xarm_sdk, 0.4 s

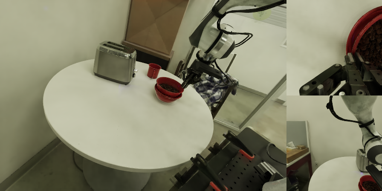R 534 -266 98, 13 15 -98, 56 80 20, 7. Camera 174 413 455, 57 -60 -56, -59 -78 23
arm.set_servo_cartesian([533.6, -265.6, 98.2, 168.3, 1.2, 144.6])
arm.set_gripper_position(69)

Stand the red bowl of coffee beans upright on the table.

arm.set_servo_cartesian([526.2, -260.7, 110.5, 168.9, -0.3, 144.8])
arm.set_gripper_position(0)
